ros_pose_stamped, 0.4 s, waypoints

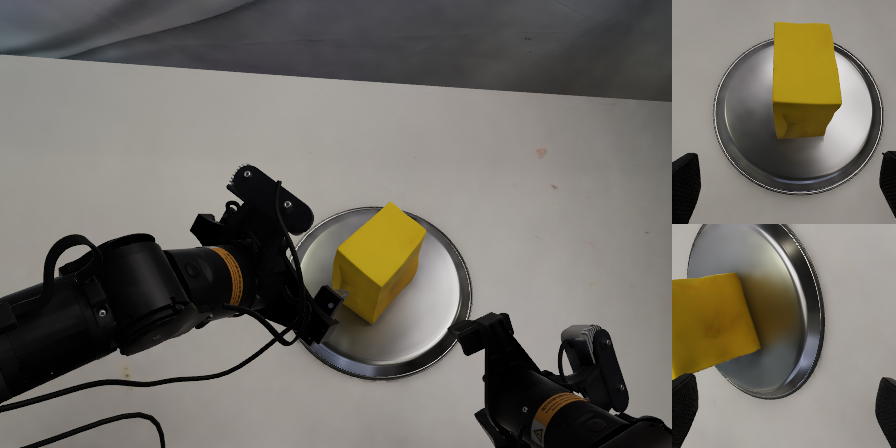R 200 -185 135, 54 31 -78, -68 -38 -63, 95. L 270 5 218, 50 -40 -77, -63 -78 -1, 95. Camera 9 -47 734, 52 3 -85, 6 -100 0
right_pose: {position: {x: 0.2005, y: -0.1851, z: 0.1347}, orientation: {x: -0.813, y: 0.478, z: -0.164, w: 0.289}}
right_gripper: {position: 0.0949}
left_pose: {position: {x: 0.2704, y: 0.0046, z: 0.2183}, orientation: {x: 0.886, y: -0.314, z: 0.323, w: 0.111}}
left_gripper: {position: 0.0951}

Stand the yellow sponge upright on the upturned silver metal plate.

right_pose: {position: {x: 0.2002, y: -0.1853, z: 0.1345}, orientation: {x: -0.813, y: 0.478, z: -0.163, w: 0.288}}
right_gripper: {position: 0.0960}
left_pose: {position: {x: 0.2704, y: 0.0036, z: 0.2244}, orientation: {x: 0.883, y: -0.314, z: 0.331, w: 0.115}}
left_gripper: {position: 0.0955}
